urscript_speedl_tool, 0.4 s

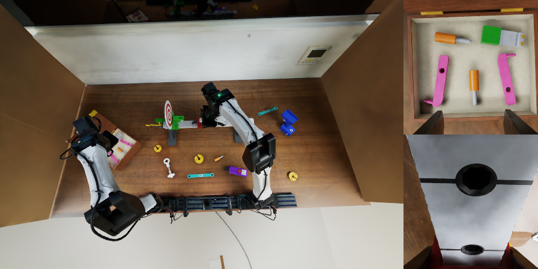R 1 757 346, -37 93 -3, 6 -1 -100, 47. L -438 713 215, -34 91 23, 57 0 82, 40. Camera 909, -1 94 35, 100 1 0

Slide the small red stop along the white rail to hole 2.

speedl(in_tool([0.003, 0.001, 0.002, 0.00, 0.00, 0.00]), a=5) # right
rq_move(140) # right
speedl(in_tool([0.000, 0.000, 0.000, 0.00, 0.00, 0.00]), a=5) # left
rq_move(145) # left
